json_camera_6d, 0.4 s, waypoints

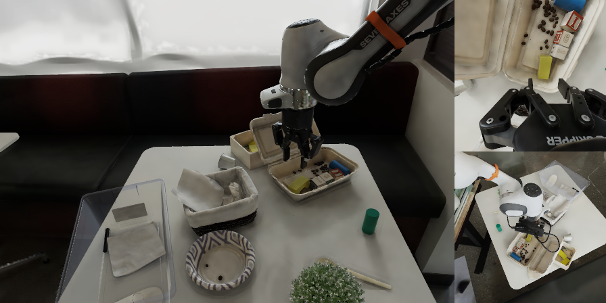R 182 25 787, 8 83 55, 70 35 -63, 52. Camera 581, -8 -83 -56
{"arm": {"position": [0.182, 0.025, 0.787], "rotation": [0.714, -0.434, 0.549, 0.695, 0.346, -0.630], "gripper": 0.052}}

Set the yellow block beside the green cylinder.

{"arm": {"position": [0.199, 0.067, 0.821], "rotation": [0.749, -0.413, 0.518, 0.658, 0.373, -0.653], "gripper": 0.052}}
